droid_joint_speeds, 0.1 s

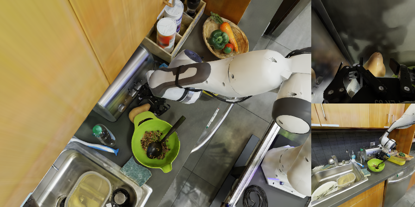R joints -18 27 21 -125 63 152 -137, 584 100 31, 23 56 -79, -97 23 -12, 65. Camera 407 307 1194, 13 -21 -97, -85 -53 0

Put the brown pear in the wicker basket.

[0.00, 0.00, 0.00, 0.00, 0.00, 0.00, 0.00, 0.31]
